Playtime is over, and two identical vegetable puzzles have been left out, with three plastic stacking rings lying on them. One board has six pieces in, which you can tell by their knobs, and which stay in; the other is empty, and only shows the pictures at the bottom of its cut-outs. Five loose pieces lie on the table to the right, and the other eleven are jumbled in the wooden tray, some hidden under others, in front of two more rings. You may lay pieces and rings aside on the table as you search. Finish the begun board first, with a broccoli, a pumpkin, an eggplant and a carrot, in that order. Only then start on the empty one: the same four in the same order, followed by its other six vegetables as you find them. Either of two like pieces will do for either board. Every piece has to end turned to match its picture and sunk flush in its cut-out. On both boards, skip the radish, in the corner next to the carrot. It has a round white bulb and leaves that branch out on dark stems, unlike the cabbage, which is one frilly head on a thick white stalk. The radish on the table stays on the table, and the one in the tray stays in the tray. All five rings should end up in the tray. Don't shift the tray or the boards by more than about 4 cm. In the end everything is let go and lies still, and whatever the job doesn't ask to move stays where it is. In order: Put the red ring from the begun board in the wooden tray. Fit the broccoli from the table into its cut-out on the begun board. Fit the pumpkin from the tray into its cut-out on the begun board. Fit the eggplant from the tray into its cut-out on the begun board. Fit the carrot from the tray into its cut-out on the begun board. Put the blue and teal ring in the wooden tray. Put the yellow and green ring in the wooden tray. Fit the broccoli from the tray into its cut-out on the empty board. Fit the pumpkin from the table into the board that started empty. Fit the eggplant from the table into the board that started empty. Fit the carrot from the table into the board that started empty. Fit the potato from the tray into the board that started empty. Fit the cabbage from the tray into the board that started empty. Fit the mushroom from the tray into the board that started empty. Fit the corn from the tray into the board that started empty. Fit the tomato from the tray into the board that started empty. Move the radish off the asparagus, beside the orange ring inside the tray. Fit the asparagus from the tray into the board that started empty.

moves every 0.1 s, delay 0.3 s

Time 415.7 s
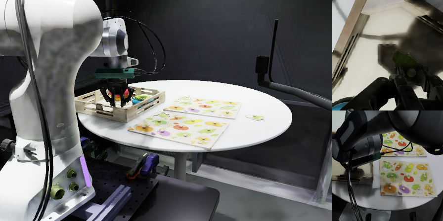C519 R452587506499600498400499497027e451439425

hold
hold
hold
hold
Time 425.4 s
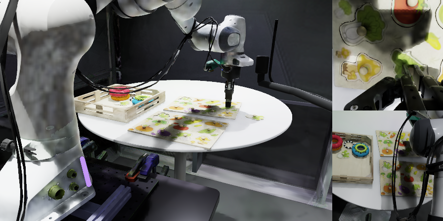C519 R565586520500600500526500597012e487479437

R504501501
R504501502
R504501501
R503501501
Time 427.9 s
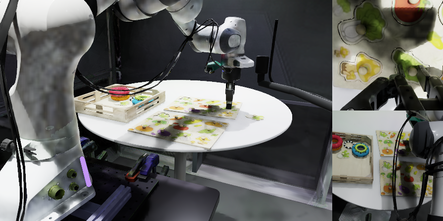C519 R566588520500600500526500597027e488482438

R496497500
R496496500
R496496500
R496497499
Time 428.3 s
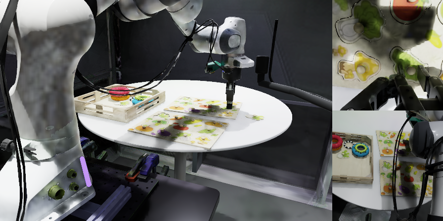C519 R566588521501600500525500597027e488481438

R498497499
R499498498
hold
hold
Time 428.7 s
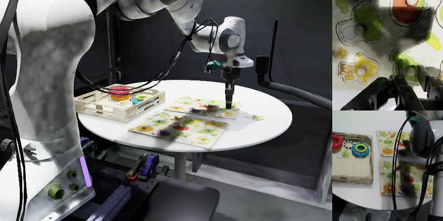C519 R565587521501600500525499597027e488481438

hold
hold
hold
R501489501
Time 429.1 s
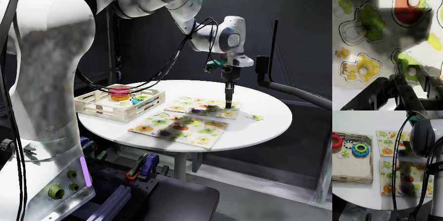C519 R565587520500600500525500597027e487480437

R501477501
R493458506
R484443510498501499500
R473433514497501499500
R466429517497502499500
R462429518496503498540
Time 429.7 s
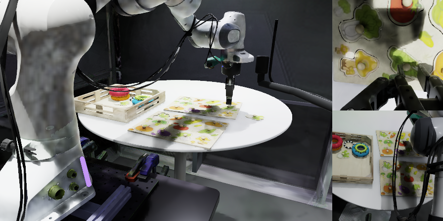C519 R565581522501600502524498597027e486477437

R463432516496503498540
R465435515496504498540
R468438515497504498540
R476447512497504497540
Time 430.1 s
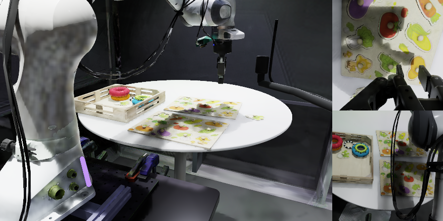C519 R556560530503600502522498598034e480467437

R482456511497504497530
R492473506497504497521
R499487503497504498512
R503497500497504499500
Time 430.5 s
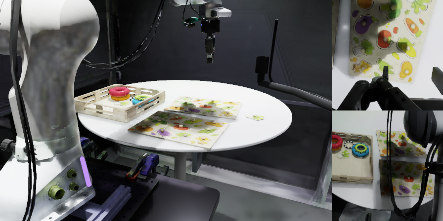C519 R545541535505600500522498598071e474460436

R505501500498503499500
R505501501498503499500
R505501501498503499500
R505500503499503499500
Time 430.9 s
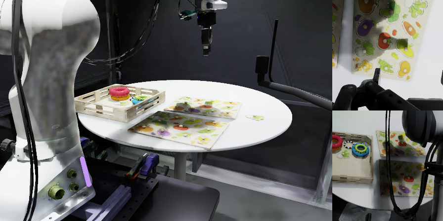C519 R542536536506600499523499597088e473459436

R504499505
R503497507
R501496505
R500496503
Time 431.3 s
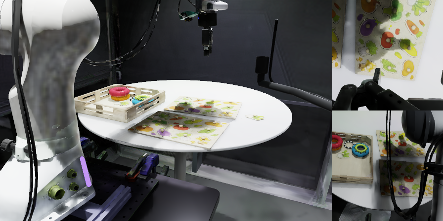C519 R543537535506600497525501597088e473460436

R500497501
hold
hold
hold
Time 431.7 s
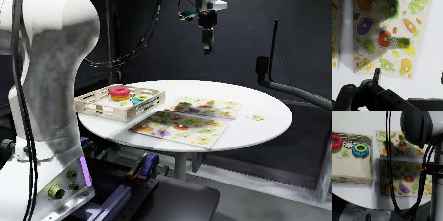C519 R544536536507600498526500597088e473461437

hold
hold
hold
hold
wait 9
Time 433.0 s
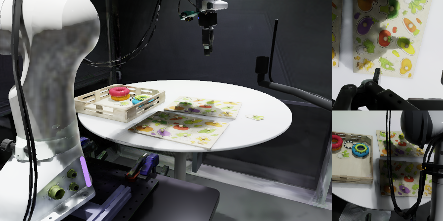C519 R544537536507600498526500597088e473461437

hold
hold
hold
hold
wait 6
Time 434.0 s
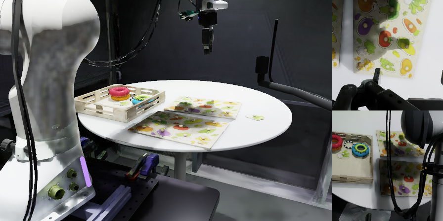C519 R544536536507600498526500597088e473461437

done
